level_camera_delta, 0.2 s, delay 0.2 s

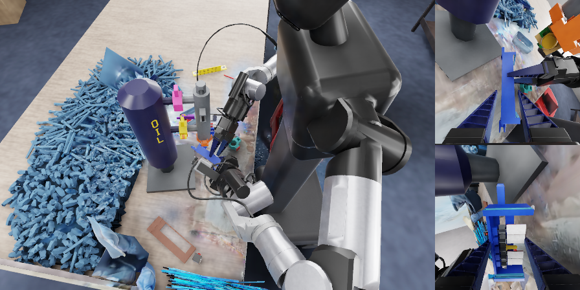R -11 815 468, -50 57 -65, 37 82 44, 63. L 2 775 410, -29 60 74, 51 -56 65, 42. Camera 887, 0 85 53, 100 0 0

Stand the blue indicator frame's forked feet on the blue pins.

R499501496499501501459 L500500500500500500500
